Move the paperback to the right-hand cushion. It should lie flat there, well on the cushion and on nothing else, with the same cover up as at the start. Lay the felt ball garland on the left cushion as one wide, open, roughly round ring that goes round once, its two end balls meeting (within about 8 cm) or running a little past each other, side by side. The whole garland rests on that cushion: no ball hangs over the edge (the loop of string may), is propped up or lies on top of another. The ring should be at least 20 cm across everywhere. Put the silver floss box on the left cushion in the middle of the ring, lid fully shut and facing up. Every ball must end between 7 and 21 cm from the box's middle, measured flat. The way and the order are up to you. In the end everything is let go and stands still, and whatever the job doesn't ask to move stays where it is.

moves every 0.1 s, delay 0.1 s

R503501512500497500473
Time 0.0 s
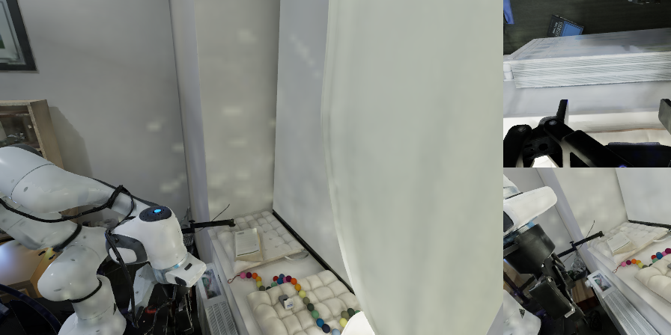C520 R458657365514599500470504595086e338553385

R507503524501495500473
R510504538501492500476
R512506547501490500486
R513506551502490500500
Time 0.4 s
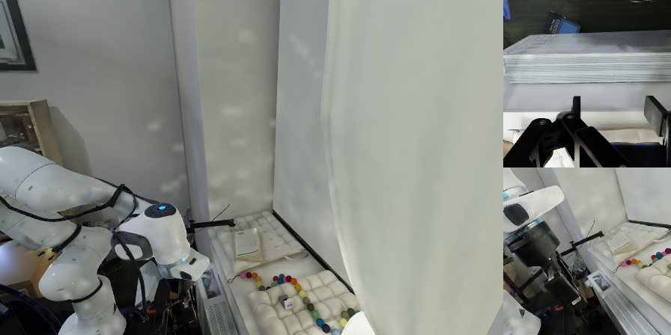C520 R460657371513599500464504593061e339553384

R511505539502493500500
R511506538502494500500
R512506539502494500500
R515506545502492499500
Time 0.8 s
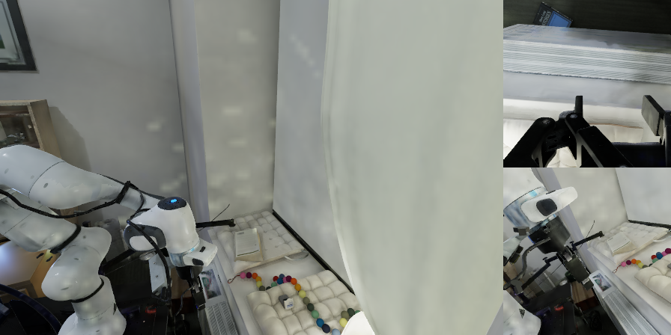C520 R462659383512599502455503589059e342552383

R513504538502494499500
R514504539502494500500
R515504541502493500500
R517503546502492500500
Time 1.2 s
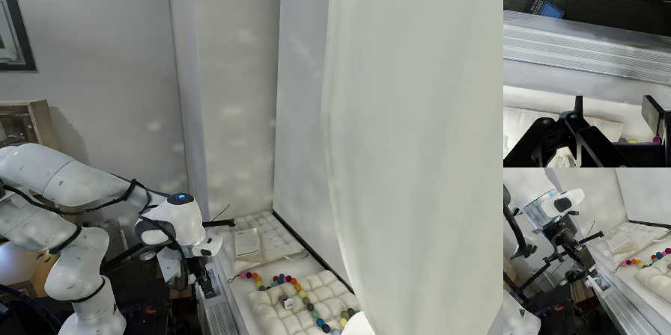C520 R464660395512599504447503585059e346551382

R516502538502493500500
R516503539502493500500
R517503541502493500500
R518504546502491500500
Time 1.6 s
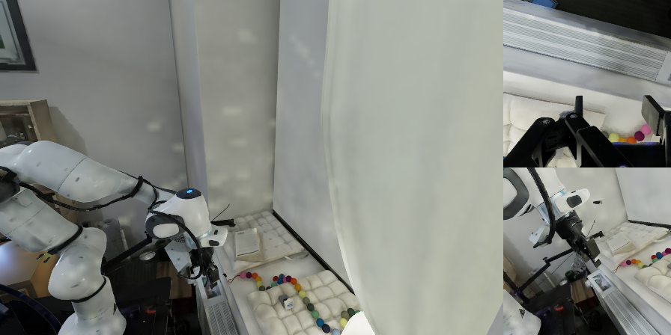C520 R466662406511599506441502580059e351549382

R516503538502493500500
R516504539502492500500
R517504541502491501500
R518504546502490501500
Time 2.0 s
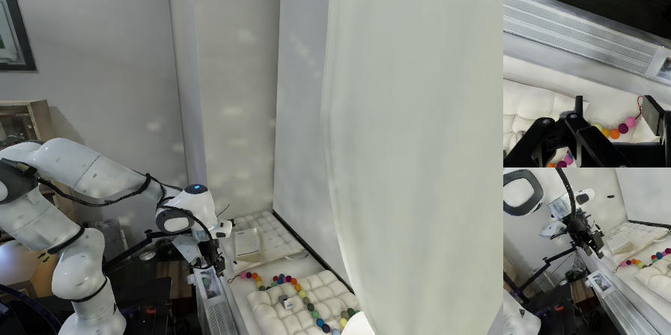C520 R469663418510599508434501576059e358548384

R517503539502491500500
R518504540502491500500
R518505542502490500500
R518505547503489500500
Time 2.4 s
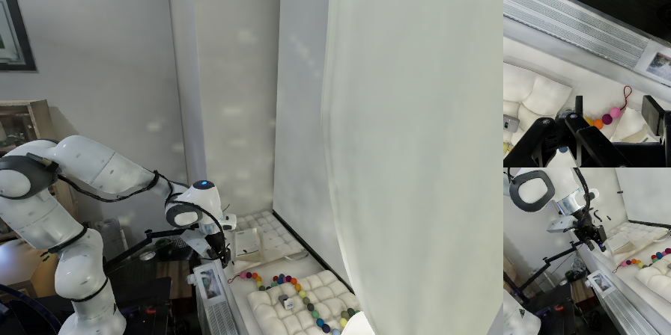C520 R472664429509599509428500569059e365547387

R516504539502491500500
R517504540502491501500
R518505542502491501500
R519505548503490501500
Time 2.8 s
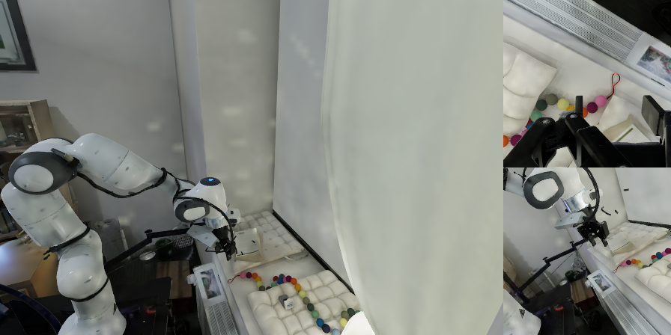C520 R474665441508599511422499563059e372547391

R516504540502491500500
R517505541502491500500
R517505543502490500500
R518505548503489500500
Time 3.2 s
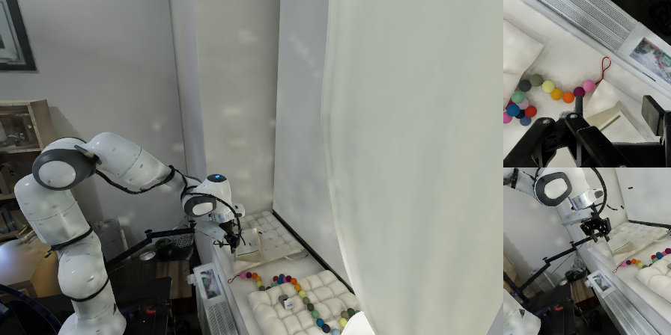C520 R477666452506599512417498555059e379547397

R516504541503491500500
R517505542502491501500
R518506544502491501500
R518506549502489501500
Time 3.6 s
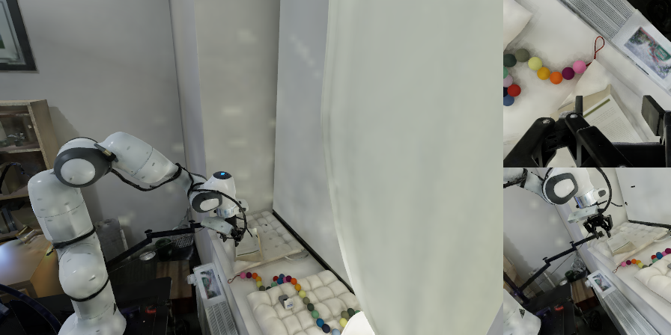C520 R480668464505599514412498548059e385548403

R515505541502491501500
R514505542502491502500
R514505543502490502500
R515504548502489502500
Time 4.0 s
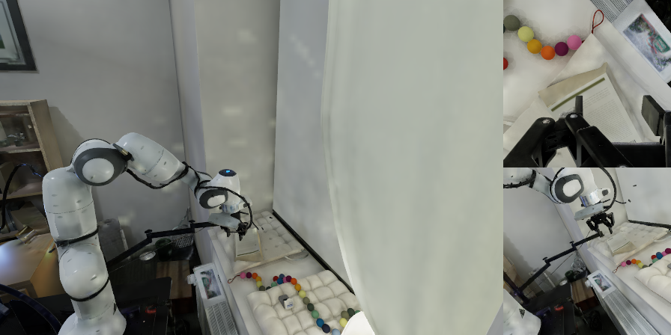C520 R483669476504599515408498540059e391551409

R512504540502491503500
R512504542502491503500
R513505544502490503500
R514504548502489503500
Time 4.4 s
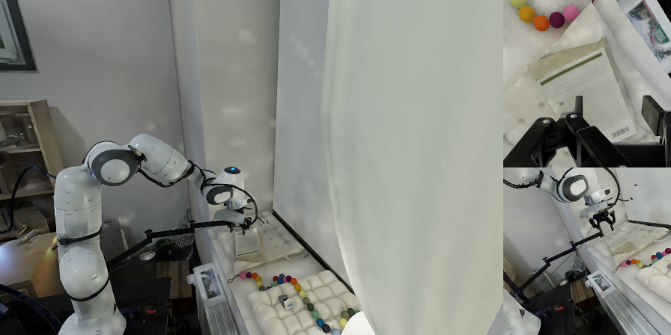C520 R486670487503599516405498532059e397554415

R511504541502490503500
R512504542502490503500
R513505544502490503500
R514504549502489503500
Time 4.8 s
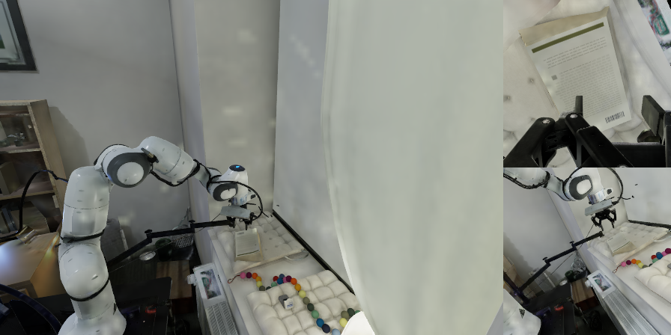C520 R489672499501599517403497523059e402558421

R511504542502491503500
R512505543502490503500
R513505544501490503500
R514505549501489503500
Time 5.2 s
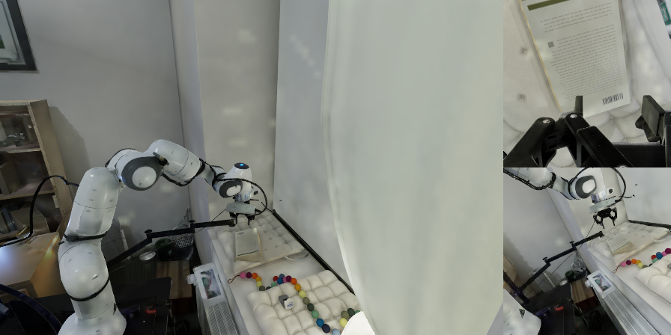C520 R491673511499598518401496514059e407564427

R513504541501491502500
R513505540501490502500
R513505536501491502500
R513504534501491502500
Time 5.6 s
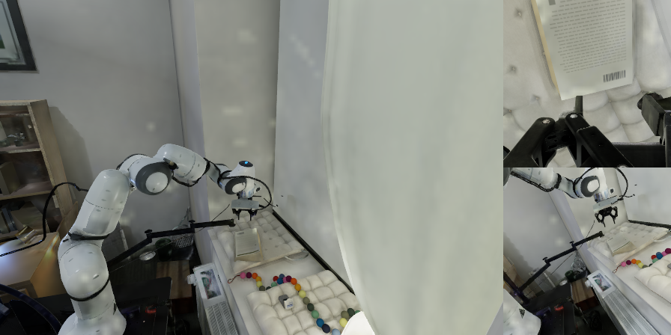C520 R493674522496598519400495506059e412571433

R512503530500492501500
R511503526500493501500
R508502519500494501500
R507502515499495501500
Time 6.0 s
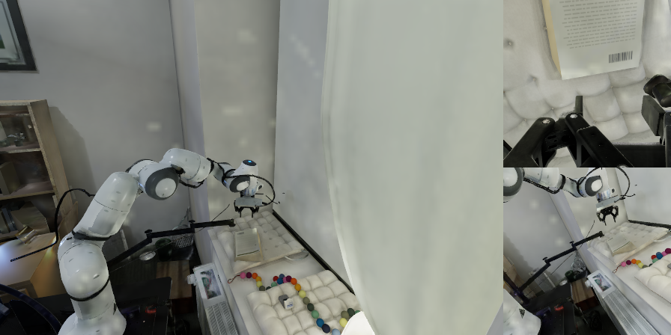C520 R496675531494598520400494500059e416577437

R507501512499495501500
R506500511499495500500
R506501511499495500500
R505501510499495500500
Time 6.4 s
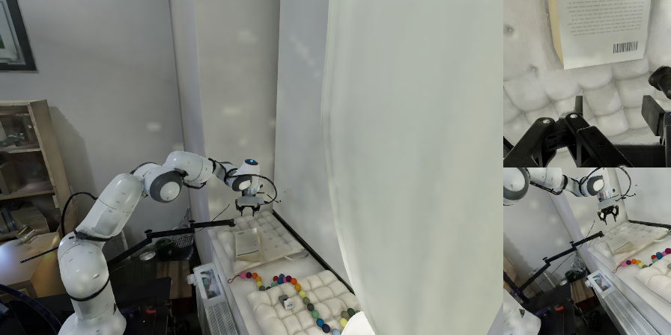C520 R497676534493598520400493497059e418581439

R505501510499496500500
R504501508499496500500
R503501505499497500500
R502500502498497500500
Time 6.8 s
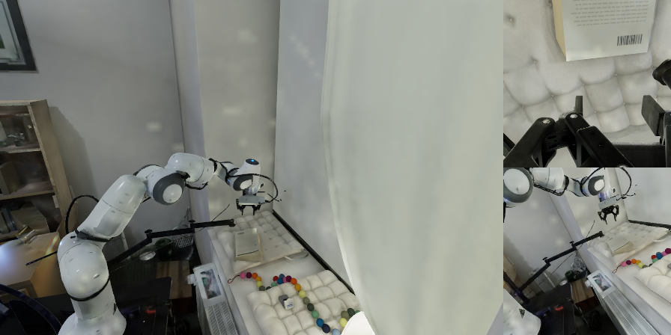C520 R497676537493598521400493495059e419584441

hold
hold
hold
hold
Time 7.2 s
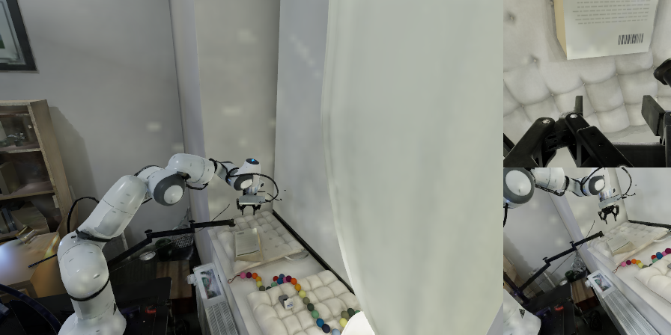C520 R498676538492598520400493494059e419585441

hold
hold
hold
hold
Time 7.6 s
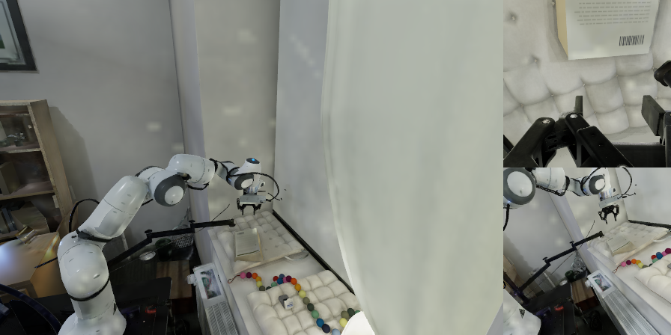C520 R498676538492598519400493493059e420586442

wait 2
R500512501
R500524503500500502500
R500538505
R501547507500500502500
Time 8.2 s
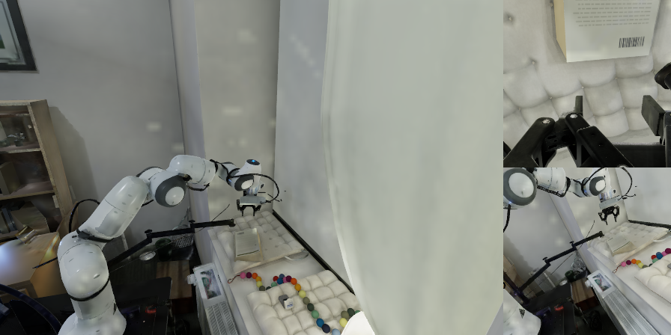C520 R497679537491598518401492492059e420587442

R503546509
R505546510501501501500
R506545510
R507543508
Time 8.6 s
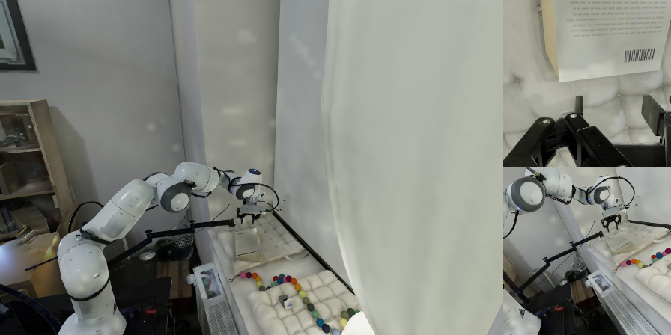C520 R496693538487598515401488492059e423594445

R507542507502501498500
R506529501503499498500
R504517496503498497500
R501505491503496497500
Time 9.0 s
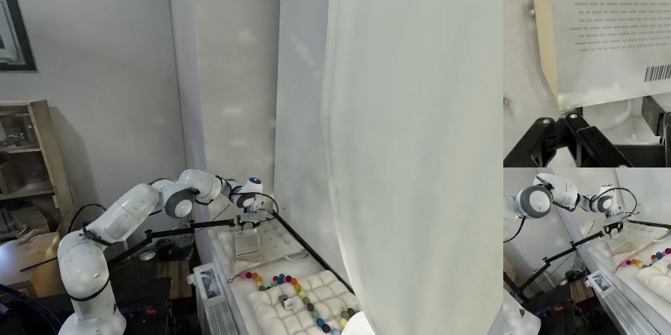C520 R496705538487598515401488491059e425601447

R498500486503494497500
R494498482503493498500
R490497478502493498500
R489497473501492498500
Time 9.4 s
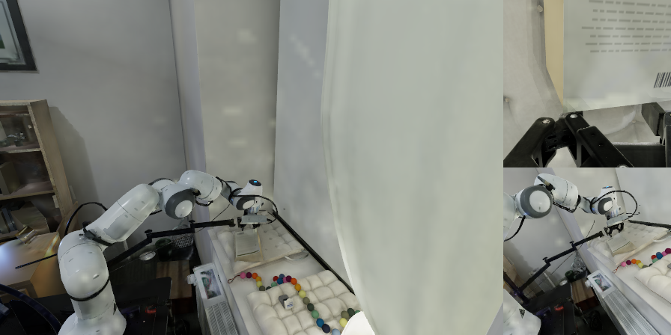C520 R497706538488598517402490485059e425600446

R488498471501492497500
R488498470501492497500
R487498469501492497500
R487498468501491498500
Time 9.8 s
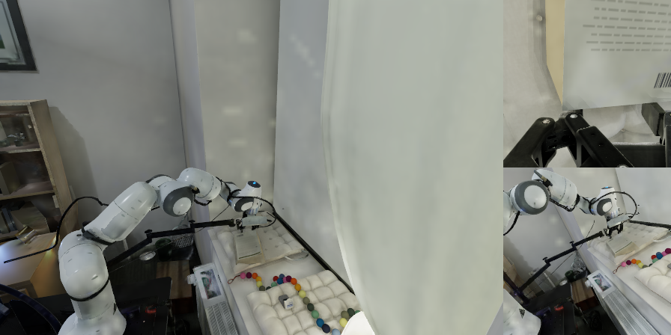C520 R495706534488598518403492477059e425596443

R488497468501491497500
R489497468501492497500
R489497468501492497500
R489497468500492497500
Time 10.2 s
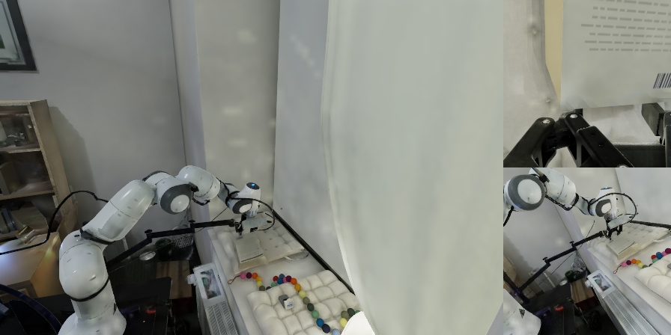C520 R493706529487598518406494468059e425591440

R490497468501492497500
R492497474501494497500
R493497475501495497500
R493498476500495497500
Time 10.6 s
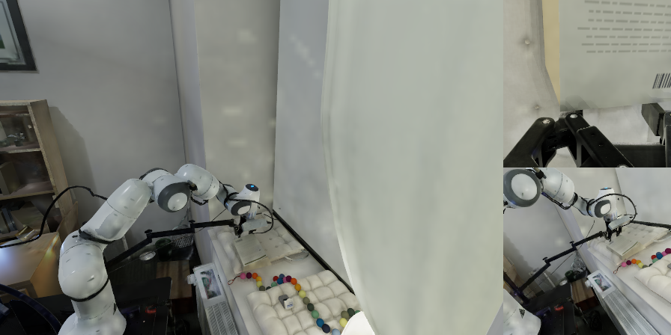C520 R492706524487598517408495460059e425587438

R494498476500495497500
R495498479501497497500
R495498479501497497500
R496498478501497497500
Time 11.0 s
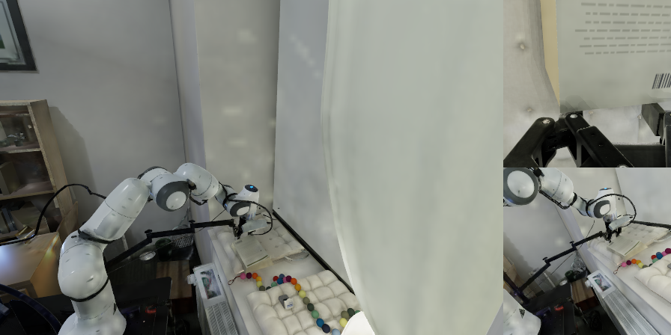C520 R491706521487598517410496456059e424585436

R495498477501496498500
R496498479501497498500
R497498481
R497498484
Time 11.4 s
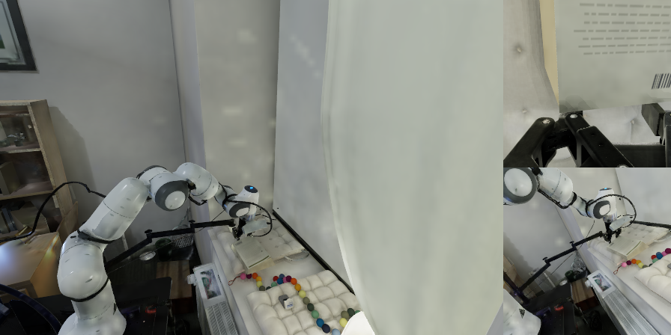C520 R491706519487598517412496452059e424584435

R497498486
R497498487
R498498487
R497499487
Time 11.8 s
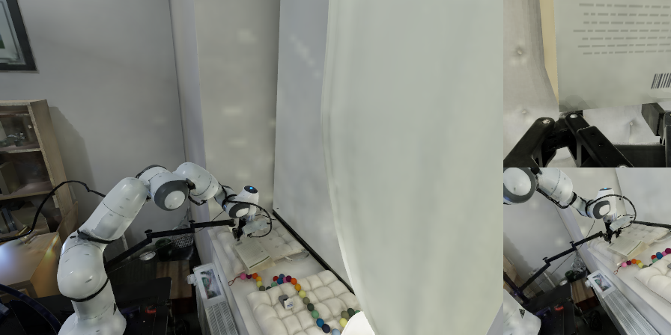C520 R491706518488598518412498452059e424583434

R495500489
R494502493
R494503497
R495504499
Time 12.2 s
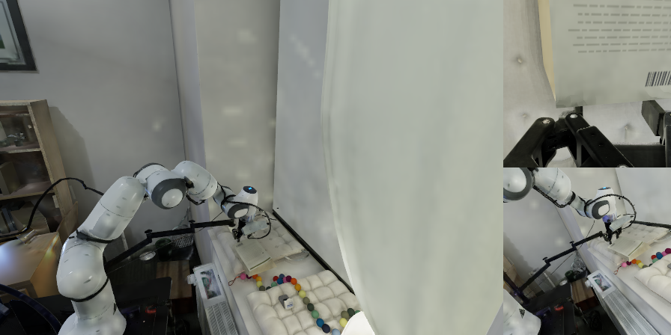C520 R491705515489598518412499452059e423581432

R498503501
R500502502
R502501503
R502500503
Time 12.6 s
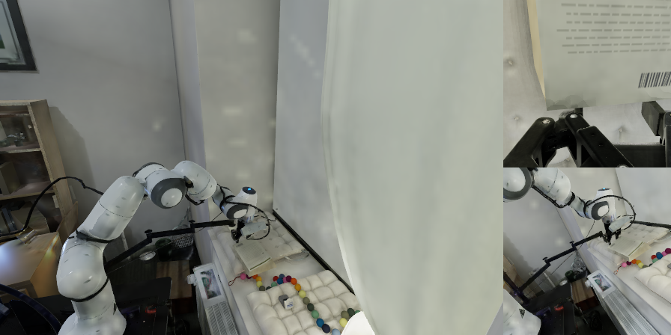C520 R490705515488598518412498452059e423580432

R502500503
R502500503
R502500503
R502500503
R502500503
R502500503
R500491507
R498482510
R497463509
R495446504
R500437486497501501508
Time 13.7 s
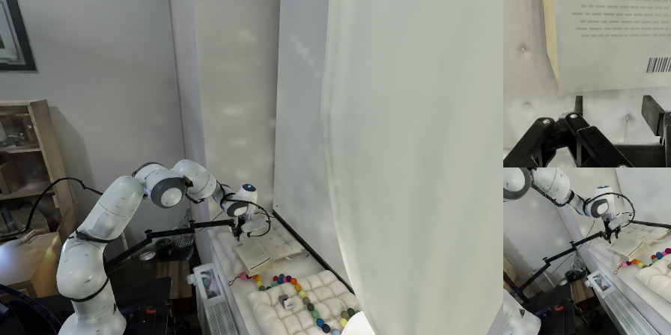C520 R491701518490598519412500452059e422579431

R505434470497502501508
R510452455496503501506
R513473446496503501500
R511491443496503502500
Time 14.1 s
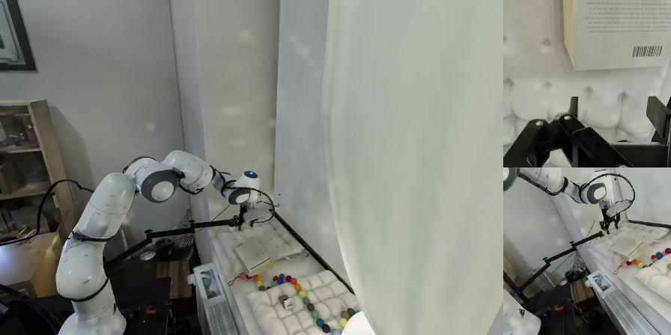C520 R495683513491598519411501454068e419572427

R504501455497501502500
R503502457497500502500
R503500457497500501500
R506498452
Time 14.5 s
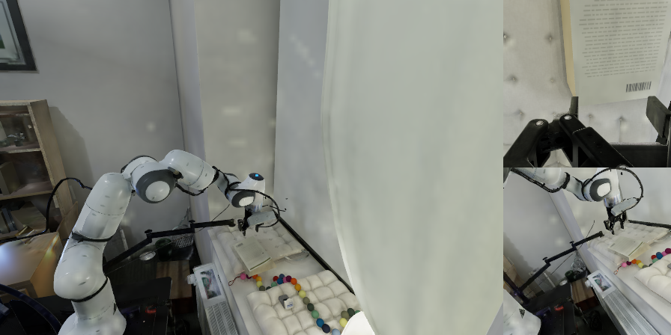C520 R501683501492598518409500458067e419570423

R503497459
R504496458498500501500
R505497457
R507497453498500501500
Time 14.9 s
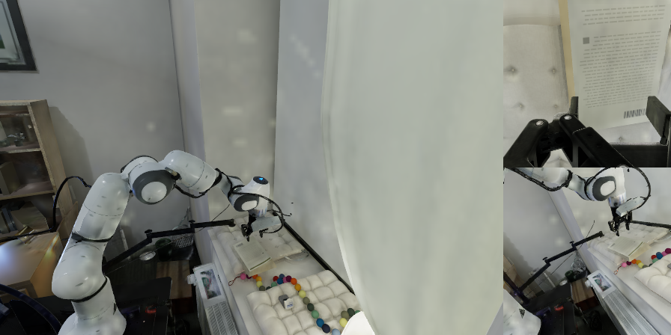C520 R507683490493598516408500460067e420569419

R503497460
R503497459498500501500
R503497458498500501500
R505497454498500501500
